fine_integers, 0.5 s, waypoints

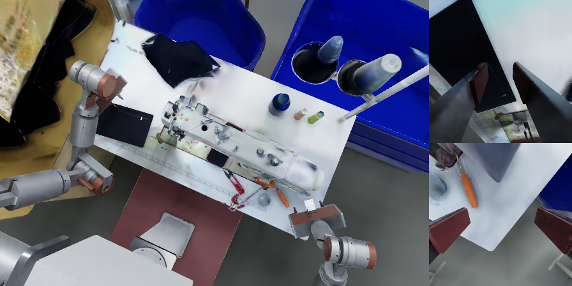R 392 -421 100, 28 0 -96, 63 -76 19, 84. L 461 380 69, 1 0 -100, 97 -26 1, 32. Camera 339 -88 1141, 12 6 -99, 42 -91 0
39195,-42134,9973,28235,10489,4066,8400,46088,38009,6877,24867,19074,135,3196

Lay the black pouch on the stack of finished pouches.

39195,-42134,9973,28235,10489,4066,8400,45511,36866,5677,20678,23586,-30,3026
